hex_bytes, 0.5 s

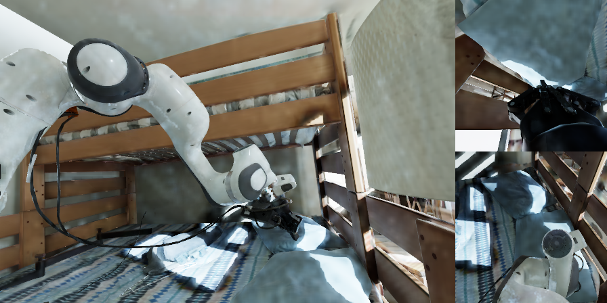R 202 229 683, 44 86 25, -51 1 86, 0. Camera 502, 1 -10 99, 100 9 0

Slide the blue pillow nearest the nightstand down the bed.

75B826B117C673480FFFD
